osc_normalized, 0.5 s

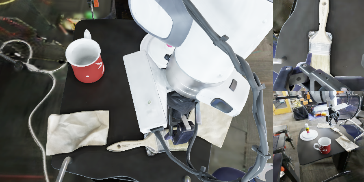R 659 123 91, 10 -15 -98, -97 -24 -6, 88. Camera 822 62 560, -45 0 -90, -3 100 1

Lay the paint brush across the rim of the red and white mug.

[0.100, -0.011, -0.114, 0.094, 0.040, -0.054, -1.00]
